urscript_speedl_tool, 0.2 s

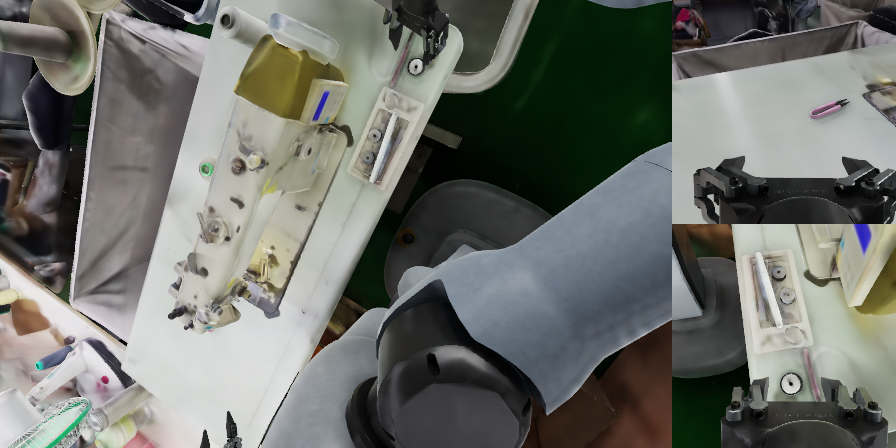R -124 668 159, -23 91 -33, -82 0 57, 57. L -560 632 -645, -56 60 57, 72 0 70, 103. Camera 743, -36 91 -19, 93 36 0

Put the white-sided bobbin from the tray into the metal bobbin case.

speedl(in_tool([0.024, 0.004, -0.044, 0.00, 0.00, 0.00]), a=5) # right
rq_move(115) # right
speedl(in_tool([0.000, 0.000, 0.000, 0.00, 0.00, 0.00]), a=5) # left
rq_move(0) # left
